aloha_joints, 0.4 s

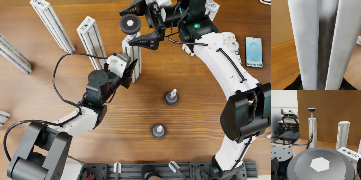R joints 18 113 97 10 -86 -4, 385 54 371, -25 97 0, 97 25 -1, 93. L joints -22 89 29 48 13 2, 381 50 179, 79 -58 -19, -59 -81 1, 30. Camera 28 32 911, 31 1 -95, -2 -100 -2
[-0.388, 1.559, 0.514, 0.837, 0.233, 0.035, 0.32, 0.318, 1.964, 1.691, 0.181, -1.503, -0.068, 0.99]

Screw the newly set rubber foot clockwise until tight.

[-0.388, 1.558, 0.514, 0.837, 0.233, 0.035, 0.14, 0.316, 1.964, 1.700, 0.162, -1.512, -0.087, 0.99]
